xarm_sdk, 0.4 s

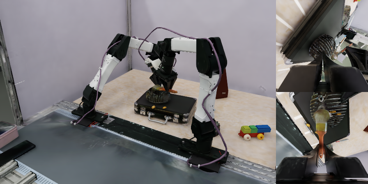R 197 -53 175, 22 23 -95, 93 -35 13, 18. L 318 43 118, -31 -64 -70, -29 -64 71, 0. Camera -836 -459 670, 79 44 -42, 49 -87 0
right.set_servo_cartesian([197.0, -53.0, 175.1, 172.3, -16.8, 71.8])
right.set_gripper_position(164)
left.set_servo_cartesian([318.1, 43.2, 117.7, 134.4, 0.8, -25.0])
left.set_gripper_position(0)

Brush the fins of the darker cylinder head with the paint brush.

right.set_servo_cartesian([228.5, -75.3, 170.4, 172.4, -12.6, 70.6])
right.set_gripper_position(0)
left.set_servo_cartesian([321.0, 45.8, 105.9, 135.8, 1.1, -25.2])
left.set_gripper_position(2)
